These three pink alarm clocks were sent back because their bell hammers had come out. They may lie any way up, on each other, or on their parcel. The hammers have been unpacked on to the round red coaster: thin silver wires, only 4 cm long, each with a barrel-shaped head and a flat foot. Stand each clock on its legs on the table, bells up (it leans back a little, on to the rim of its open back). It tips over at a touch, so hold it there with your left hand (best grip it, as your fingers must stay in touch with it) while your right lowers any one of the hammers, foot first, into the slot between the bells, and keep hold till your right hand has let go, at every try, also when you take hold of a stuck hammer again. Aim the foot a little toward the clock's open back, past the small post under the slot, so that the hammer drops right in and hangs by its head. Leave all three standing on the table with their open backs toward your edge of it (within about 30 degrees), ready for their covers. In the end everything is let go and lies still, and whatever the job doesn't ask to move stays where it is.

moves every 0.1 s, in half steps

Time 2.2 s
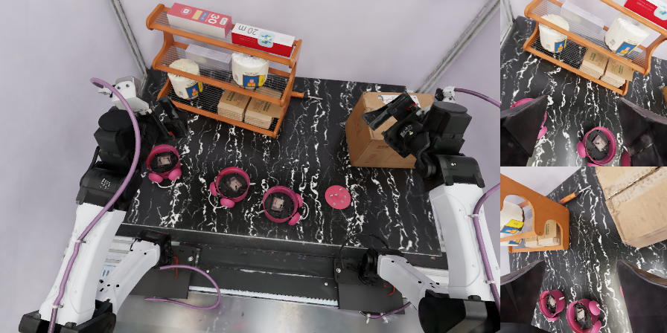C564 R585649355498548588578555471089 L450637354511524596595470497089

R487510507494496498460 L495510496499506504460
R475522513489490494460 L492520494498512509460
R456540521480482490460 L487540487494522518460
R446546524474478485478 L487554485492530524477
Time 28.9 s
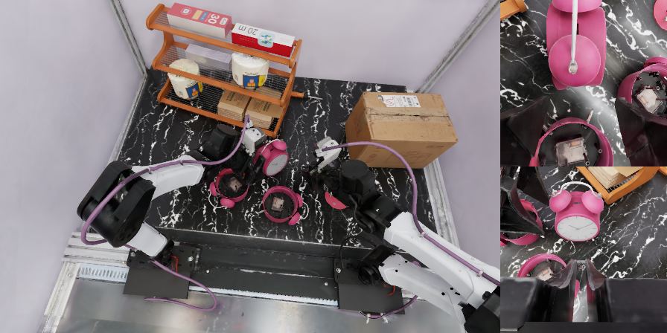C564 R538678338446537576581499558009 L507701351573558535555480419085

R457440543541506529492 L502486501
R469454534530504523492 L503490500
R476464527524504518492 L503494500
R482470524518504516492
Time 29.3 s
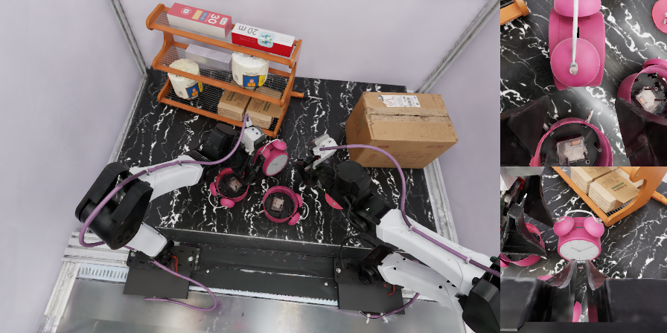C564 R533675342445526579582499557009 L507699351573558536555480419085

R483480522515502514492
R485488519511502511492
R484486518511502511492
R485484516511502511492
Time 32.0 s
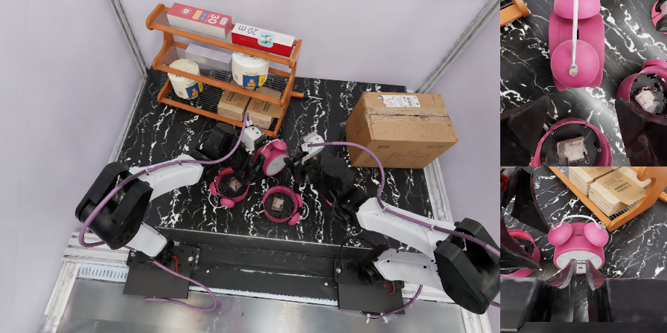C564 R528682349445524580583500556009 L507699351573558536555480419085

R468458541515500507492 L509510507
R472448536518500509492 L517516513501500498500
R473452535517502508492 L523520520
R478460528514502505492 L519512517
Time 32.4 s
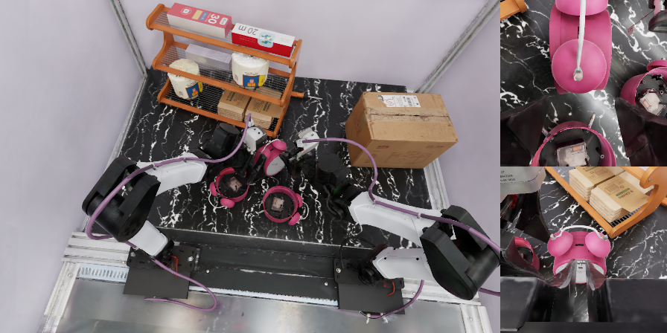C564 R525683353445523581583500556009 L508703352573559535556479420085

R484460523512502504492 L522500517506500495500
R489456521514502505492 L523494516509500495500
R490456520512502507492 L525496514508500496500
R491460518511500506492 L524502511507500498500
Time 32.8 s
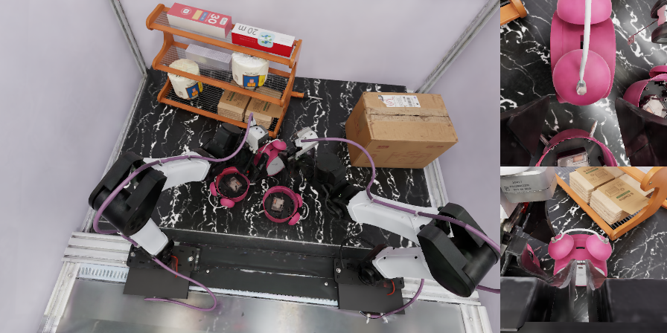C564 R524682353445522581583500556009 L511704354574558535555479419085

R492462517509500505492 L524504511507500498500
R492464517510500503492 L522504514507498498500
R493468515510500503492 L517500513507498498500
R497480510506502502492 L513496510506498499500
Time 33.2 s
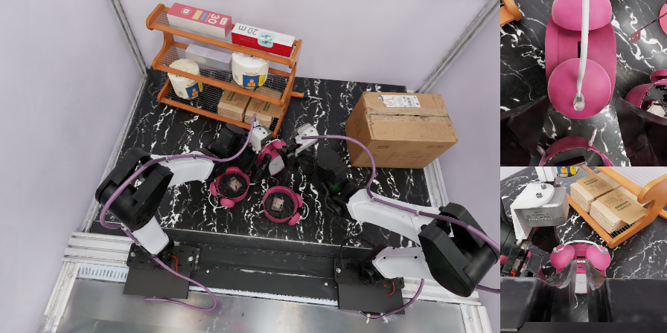C564 R523678355445517581583499556009 L513705354574558534555478419085

R501494506 L509492507507498498500
L508494506506498499500
L506496505506498499500
L506496505506498499500
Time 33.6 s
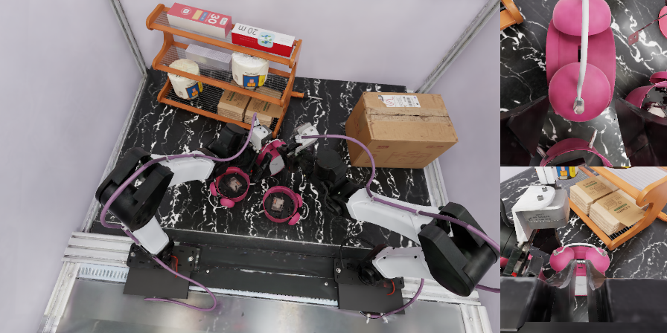C564 R523677355445517582583499556009 L513705355574557535555479419085

L505498504
L502498504
hold
L497504500
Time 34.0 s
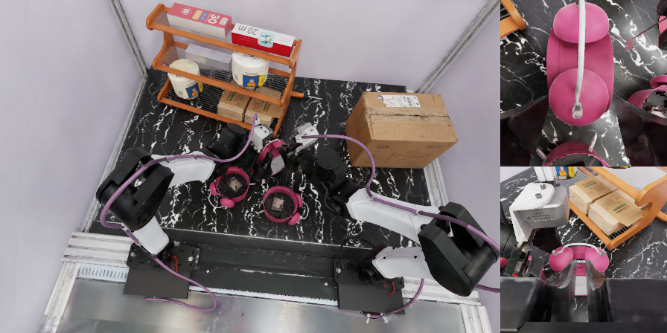C564 R523677356445517582583499556009 L514704356574556537555480419085

L497504498
L498504496
L498506496
L498506496
L498506496
L498506496
L498504496
L498504496
L498504496
L498504496
L498504496
L498504496
L497504498
hold
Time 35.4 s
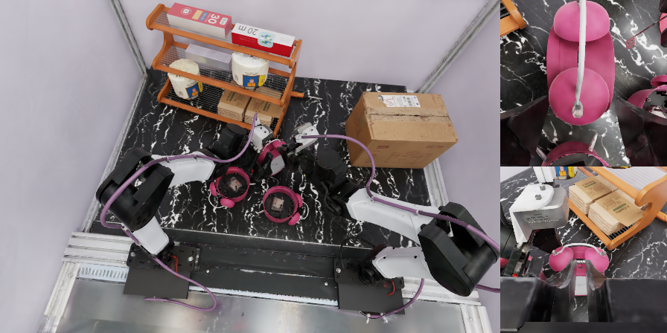C564 R523677356445517582583499556009 L514704356574556537555480419085

hold
hold
hold
L500500500499500502460
L500500500500500500460
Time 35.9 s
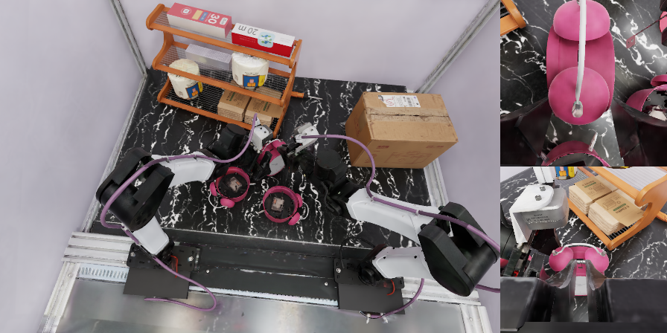C564 R523677356445517582583499556009 L514704355574556537555480419065

L500500500500500500460
L499500502500500503460
L499500502500500503460
L499500502502500501460
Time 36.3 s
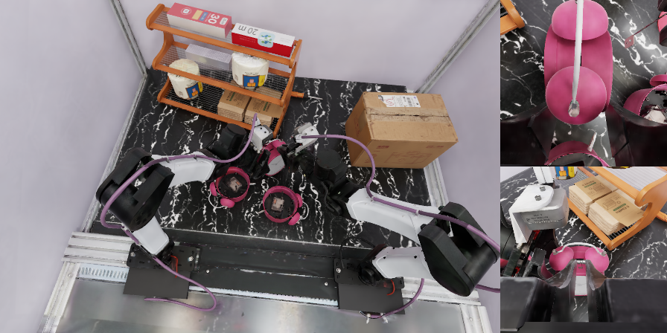C564 R523677356445517582583499556009 L514704355574556536555480419057

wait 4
R495506504501502498492
R491512505501504498492
R487516510503508500492
R481512511507510500492
R482502514510510503492
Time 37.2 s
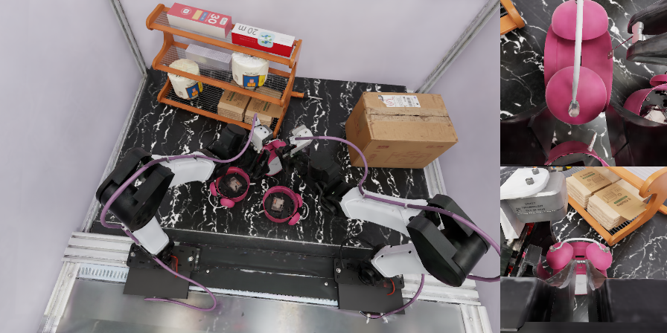C564 R521683357448520583585497553009 L514704355574556536555480419057

R486494515511508506492
R491492515509508505492
R492494514508506503492
R490496513508504503492
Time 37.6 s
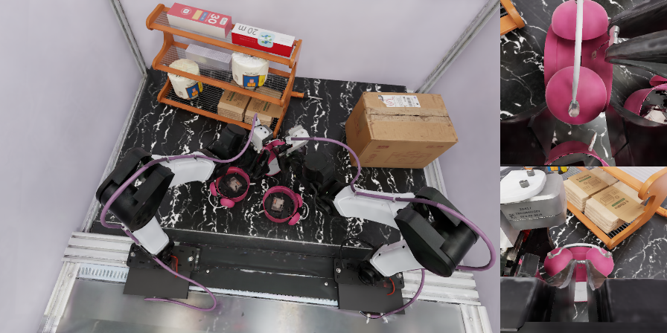C564 R520684359451517585586497550009 L514704355574556536555480419057

R489500511506502502492
R491498508
R495498504
R497496500
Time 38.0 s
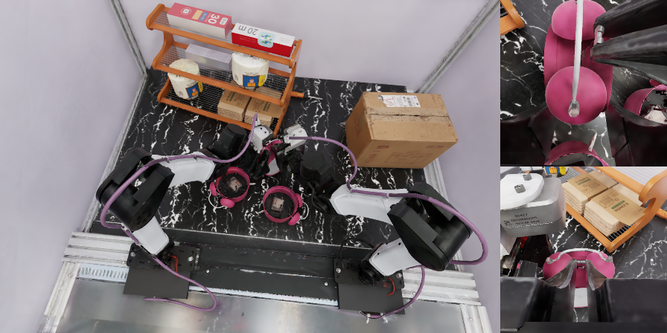C564 R519684360451516586587497550009 L514704355574556536555480419057

R497496498
R497496498
R497496498
R498496499
hold
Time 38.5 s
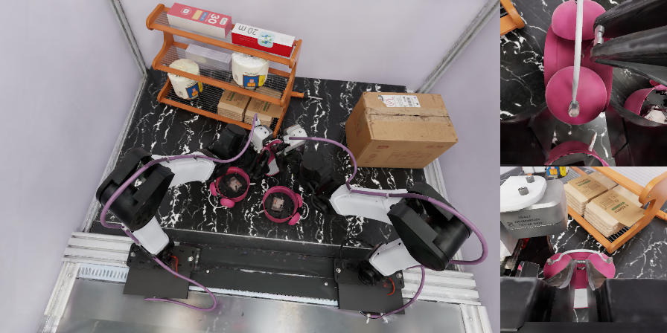C564 R519683360451515586587497550009 L514704355574556536555480419057

hold
hold
R500504497
R500506497
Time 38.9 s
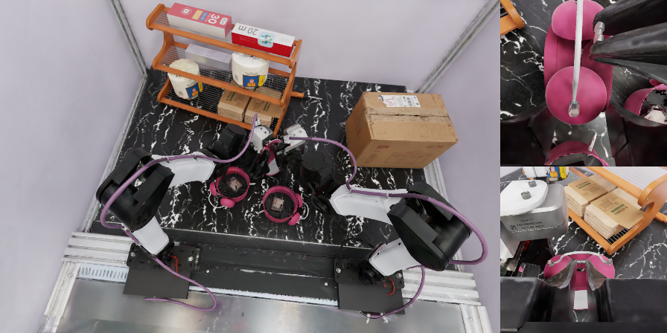C564 R519683361451514586587496550009 L514704355574556536555480419057

R501506498
R501504498
R503504500
R503504500
R502510497
R504516495
R505518494
R505522494
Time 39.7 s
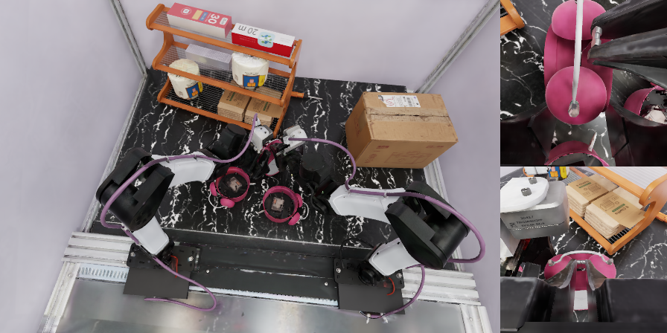C564 R519684360451514586587496550009 L514704355574556536555480419057

R505524494
R504520495
R504518495
R504514495
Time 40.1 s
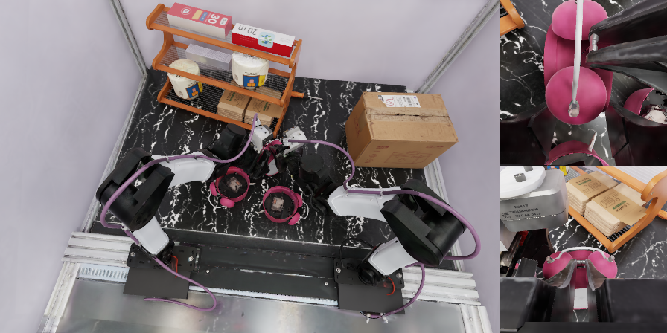C564 R519685361451514586587496550009 L514704355574556536555480419057

R504512495
R504512495
R504514495
R505514496
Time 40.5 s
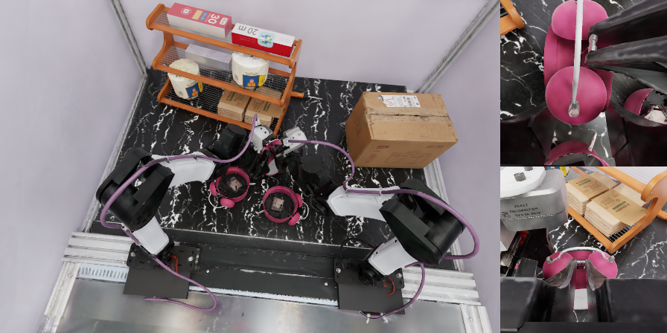C564 R519686361451514586587496550009 L514704355574556536555480419057

R504514498
R503512500
R503512500
R503510500
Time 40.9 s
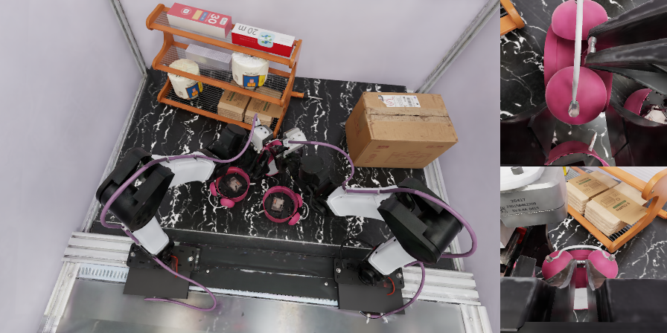C564 R519686361451514586587496550009 L514704355574556536555480419057

R502510501
R502512501
R500514503
R498516503
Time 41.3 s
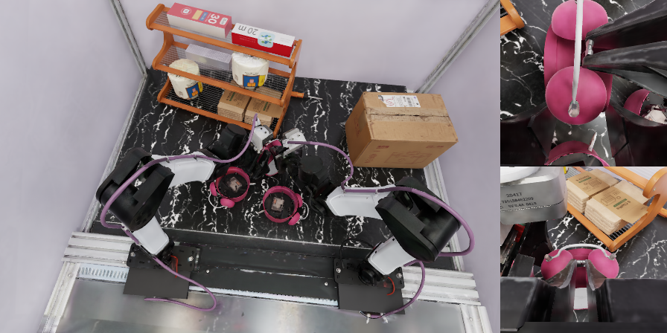C564 R518687361451514586587496550009 L514704355574556536555480419057

R495516504
R496512502
R499508502
hold
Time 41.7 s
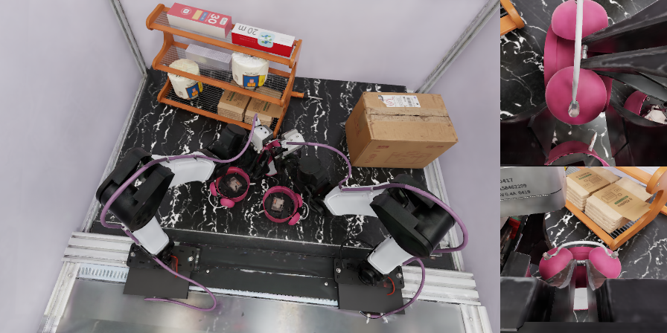C564 R518689361451515586587496550010 L514704355574556536555480419057

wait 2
R499498502499500502514
R499498502499500502508
R499498502499500502507
hold
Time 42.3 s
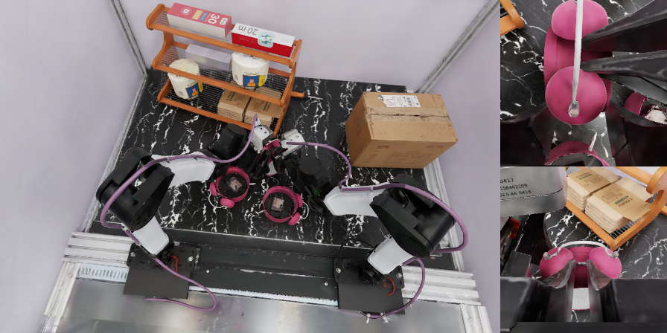C564 R518689361451515586587496550013 L514704355574556536555480419057

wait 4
R506490489
R511482479
R520472465
R527464452
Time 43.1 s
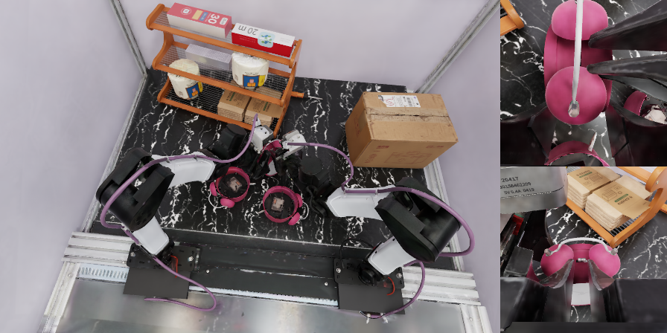C564 R519689360451516586587496550015 L514704355574556536554481418057

R528460451
R523464454
R516484467
R511498479
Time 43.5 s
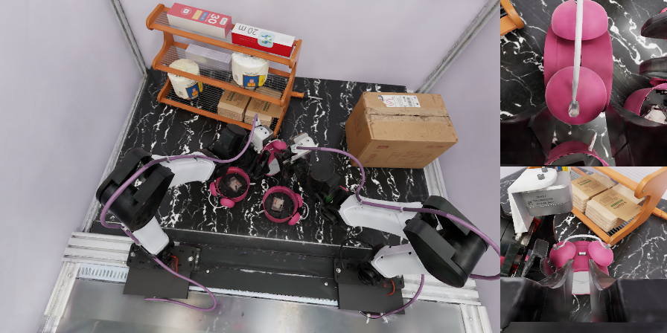C564 R522682354451513586587497550016 L514704355574556536554481418057

R507506488
R506508489
R505504491
R505502491
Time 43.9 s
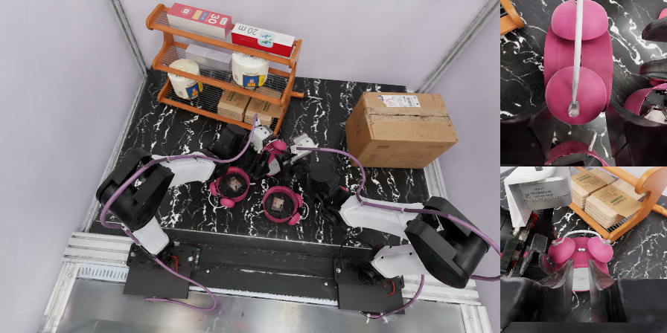C564 R523683353451515586587496550016 L514704355574556536555480419057

R503498492
R501494496
R500492497
R500496500
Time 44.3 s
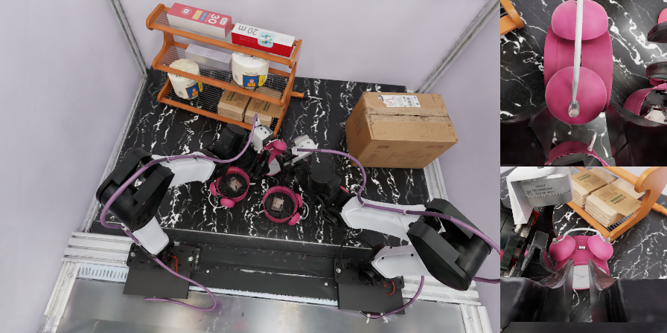C564 R523683352451515586587497550016 L514704355574556536555480419057

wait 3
L500484500
L499470502
L491442505501494498490
L485416509502490497490
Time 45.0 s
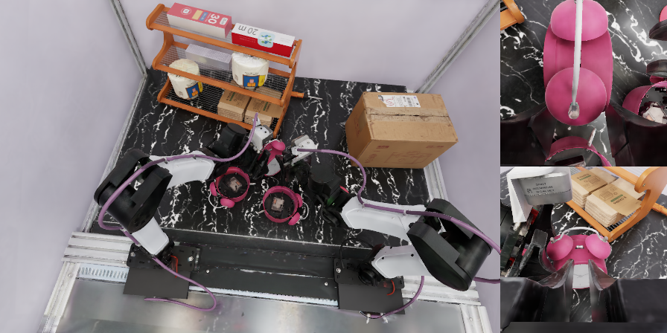C564 R523683352451515586587497550016 L512704354572560536557480420057

R510494487498500499500 L473398519506478489490
R518488473497500498500 L465380536512470481490
R519488472 L479386544518474476490
R526500472485502493500 L474382550524468473490
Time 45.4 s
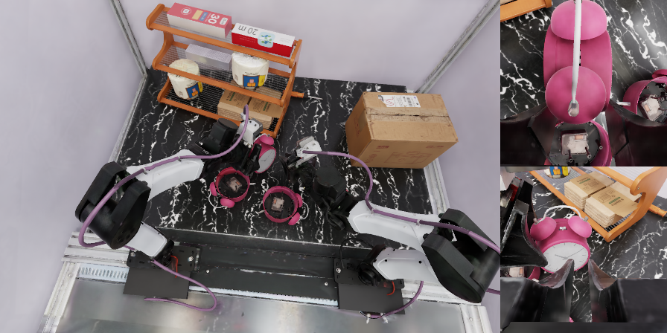C564 R525679349451513586587497550016 L504697355564563544568480430057

R534522473473504486500 L469386550522464472490
R531536479469504484500 L478402541520472475490
R535538484463504482500 L464408543518466476490
R536540490457504480500 L457418543517462478490
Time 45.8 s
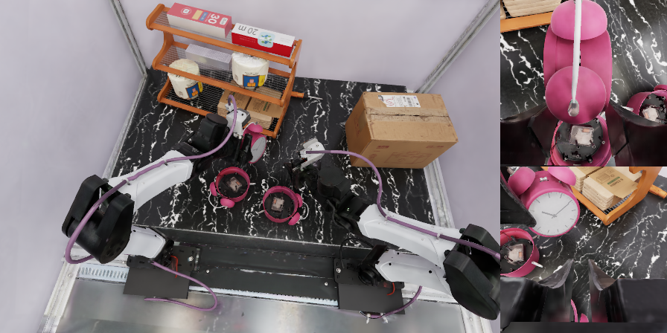C564 R530683345454527585588498548016 L496690359557560556579479442057

R542540492450506479500 L444428540513454480490
R541536486447504480500 L434432540513450480490
R541540479445502480500 L431438540512448481490
R544546476443502479500 L431446537513448483490
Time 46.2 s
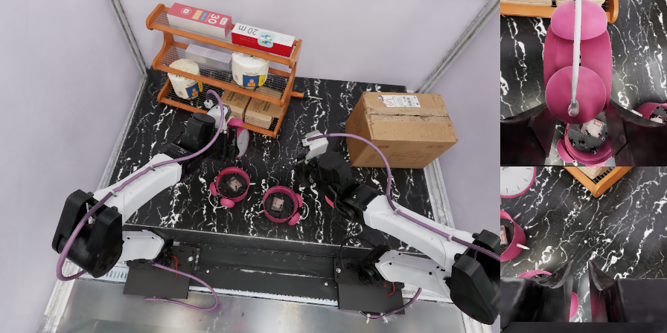C564 R537687345462549578590500544016 L484688361542562566590477464057

R544548473443502479500 L430450535512446484490
R544552473440502479500 L427452532514446485490
R543556470439502478500 L426452531515446484490
R546554470439502478500 L424450530517444485490
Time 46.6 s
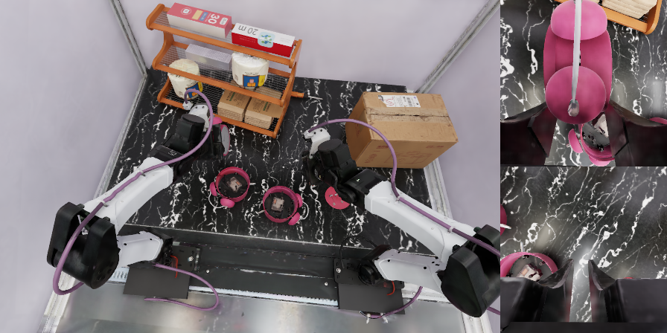C564 R544693343471570565592501540016 L471688362523565572597477489057

R546548467440502479500 L422452529518444486490
R546544467440502479500 L422452526520444487490
R546542467440502479500 L420454522521442489490
R546542467440502479500 L418454518523442490490
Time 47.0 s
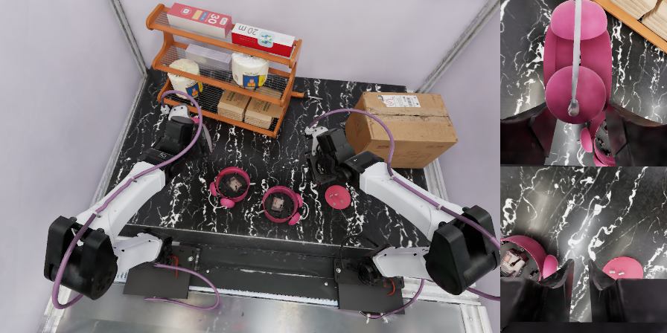C564 R551699341481586546594502535016 L458688361504566575596477515057

R548540464440500479500 L415454515525440491490
R551538463439500481500 L413454514525440494490
R551536463441500482500 L411454510526440495490
R549534462441500482500 L410456506527440498490
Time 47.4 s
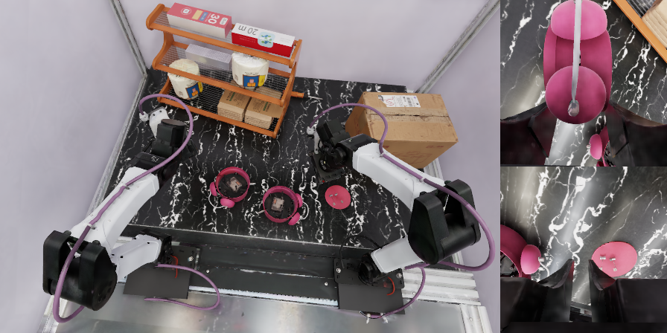C564 R559705339491597524595501531016 L446687359483565574589478539057

R548534461439500481500 L409458500528440499490
R548530461439500481500 L407458496528438499490
R548530461441502482500 L408464492528438504490
R549528459444502484500 L406472488526436505490
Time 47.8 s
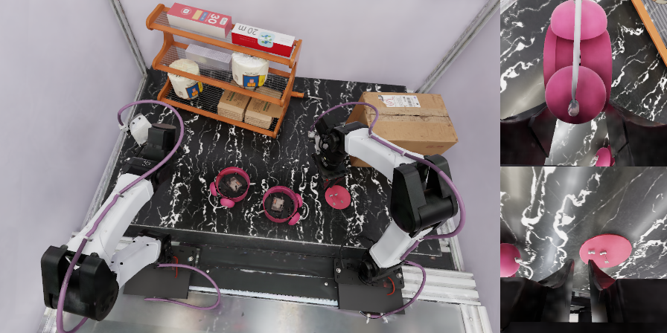C564 R565712337500600501596499528016 L433686355463562569576478561057

R542530462450500487500 L407486484522436507490
R534530466456500489500 L405498479518436506490
R522518472468498493500 L427492489518452506490
R516506477476498494500 L431502487514454508490
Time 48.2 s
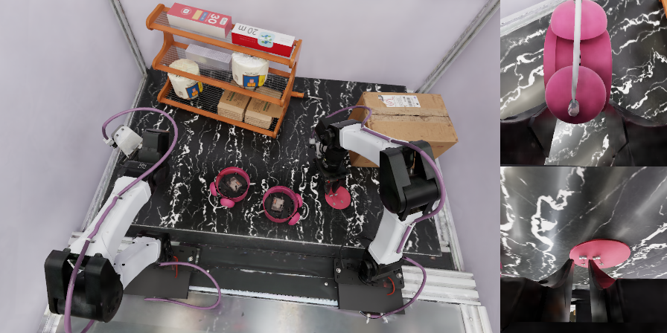C564 R568717335505599486596499527016 L422689349446562558560480577057

R512494481484498498500 L437510490513458510490
R509492485487498497500 L443510492511462509490
R509492485487498497500 L446516491510466510490
R509492485487498497500 L456512499510470510490
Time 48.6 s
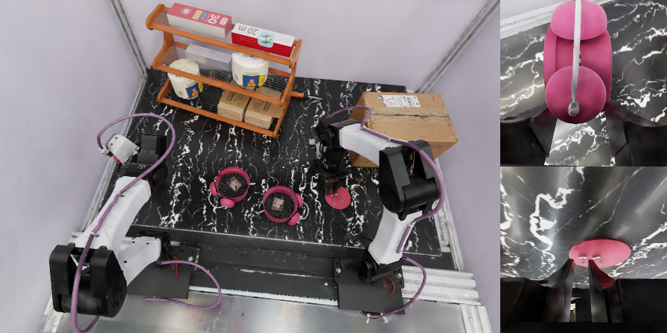C564 R569717334505599485596499527016 L416695345439563548549483585057

R511492486487498497500 L460510502513474510490
R508496486488498499500 L464504508513476510490
R505498486491500498500 L467496513517480511490
R502498491 L470490520519482512490
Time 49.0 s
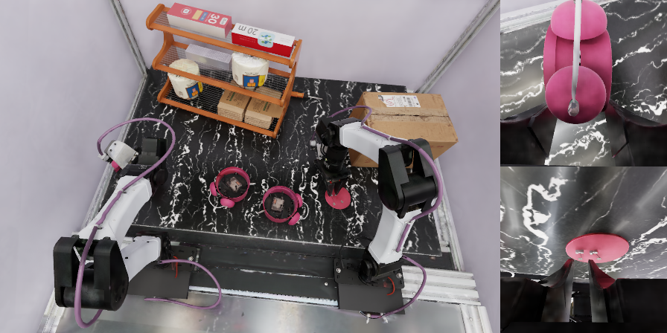C564 R570716333506598480596499528016 L414700342436565542544486589057

L471490521519484512490
L473492519519486512490
L473492519519486512490
R498502503 L473492519519486512490
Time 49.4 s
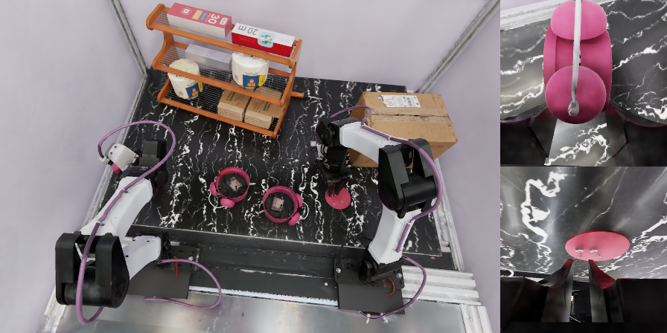C564 R570716332507598479596499528016 L413702342435565541542486590057

R498502503 L474488520519486512490
L477486520516488512490
L478484519514488511490
L479484517514490511490
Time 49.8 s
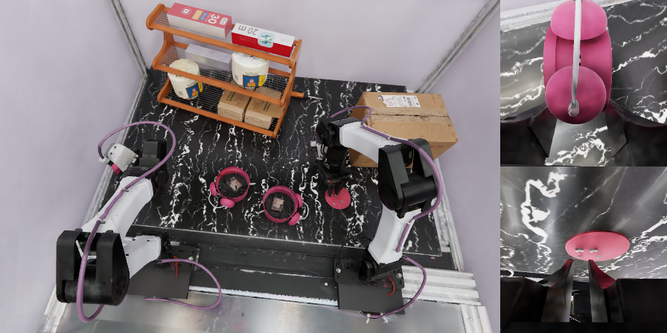C564 R570716332507598479596499528016 L413702343434563541541485590057

L481484515514490511490
L481484515513490510490
L482484514513492510490
L485484513511492509490
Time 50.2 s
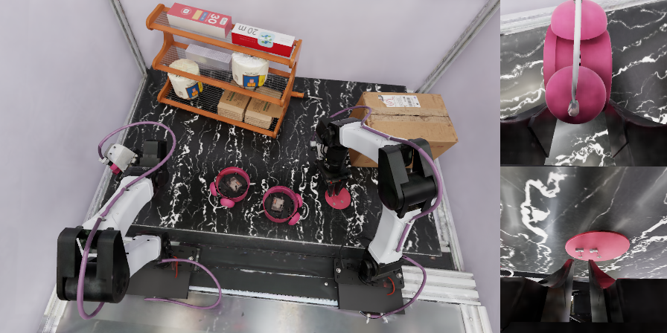C564 R570716332507598479596500528016 L411702343432561540539484591057

L489484511511496506490
L494488508508498503490
L498494503
hold
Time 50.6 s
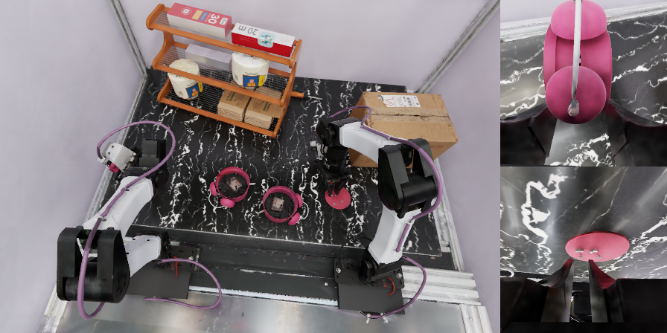C564 R570716333506598479596499528016 L410701345429558541538481591057

hold
hold
hold
hold
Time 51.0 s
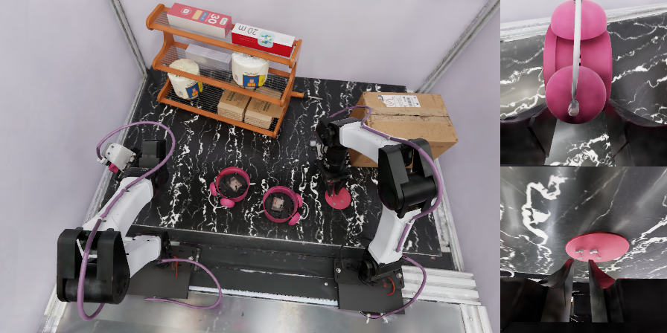C564 R570716333506598480596499528016 L410700345429557542538481591057

hold
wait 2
L501508498500500500490
L500514500502500501490
L500514500
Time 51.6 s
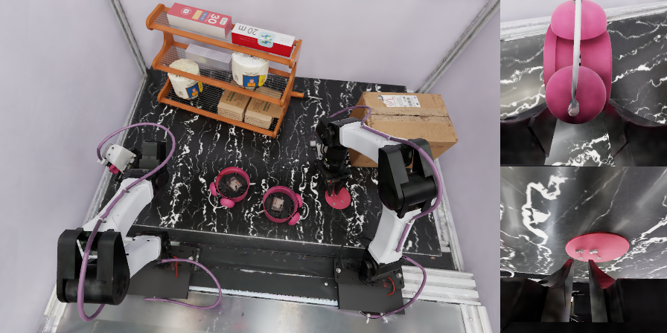C564 R570716333506598480596499528016 L410702344429558541538481591057

L501514506
L500512510
L501512511
L501510508
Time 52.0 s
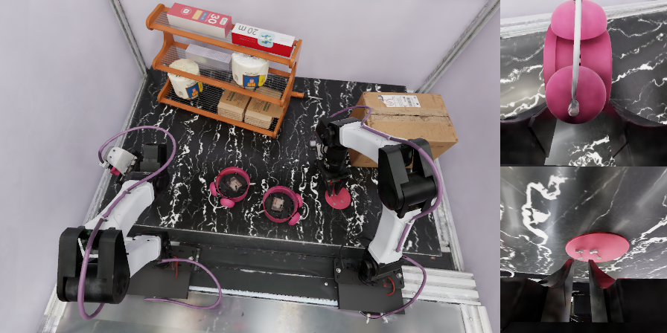C564 R570716333506598480596499528016 L410703344429557542538480590057

L500506507
L501502506
L501502506
L501504506
L501502506
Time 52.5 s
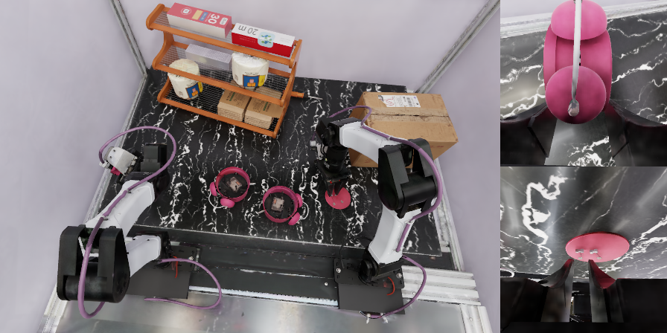C564 R570716333506598480596499528016 L410704344429557542538480590057

L499502504
hold
hold
hold
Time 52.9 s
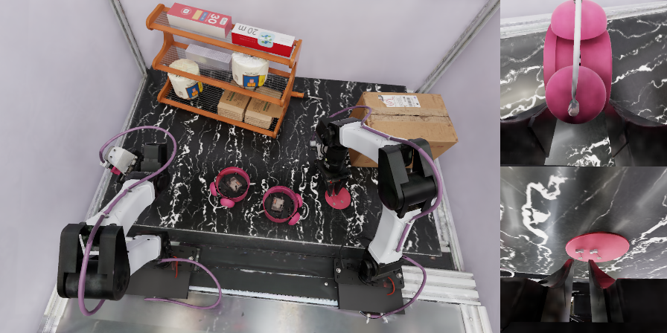C564 R570716333506598480596499528016 L410704344429556542538480590057

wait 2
L501506498
L501510498
L501510498
L500510497
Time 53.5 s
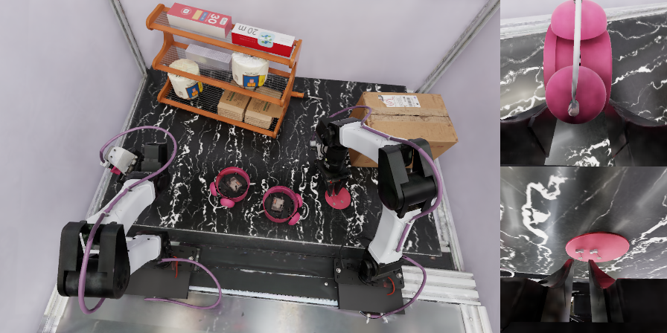C564 R570716333506598480596499528016 L410704345429556542538479590057

L501510496
L502510494
L504510495
L502510494
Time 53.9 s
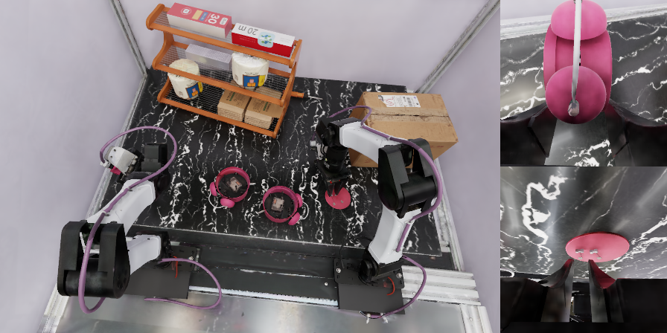C564 R570716333506598480596499528016 L409704345428555543538479590057

L502508494
L502508494
L504508495
L502508494
L502508494
L502508494
L504508495
L504508495
L502508494
L502508494
L502508494
R497504500 L502504497497502500529
